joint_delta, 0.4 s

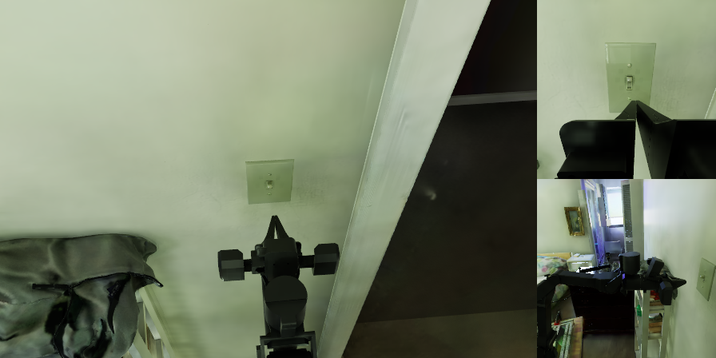R joints -18 105 95 8 1 0, 551 -179 395, 95 -32 -4, -32 -95 0, 0. Camera 153 3 1182, 51 -22 -83, -39 -92 0

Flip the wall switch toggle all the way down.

R497552615437488500500
